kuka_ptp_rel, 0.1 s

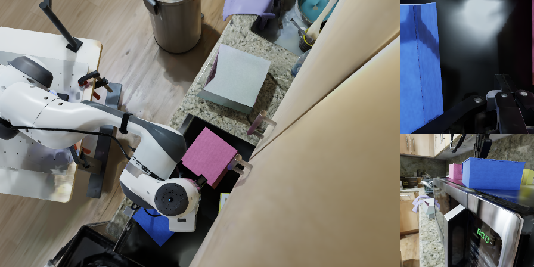R joints -31 16 9 -77 4 97 15, 619 -239 340, 10 8 -99, 60 79 12, 0. Camera 643 -263 1517, -2 17 -99, 99 14 0

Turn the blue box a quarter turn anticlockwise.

PTP_REL {A1 -0.52, A2 -1.23, A3 -0.20, A4 -1.58, A5 -0.19, A6 -0.16, A7 -0.91}
GRIP(0.4)
